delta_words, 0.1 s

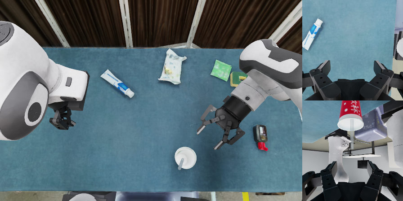R 194 635 111, -64 38 -66, 72 -1 -70, 60. L -221 555 185, 3 100 0, -7 0 -100, 85. Camera 872, 1 93 36, 100 -1 0

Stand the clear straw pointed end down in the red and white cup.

done
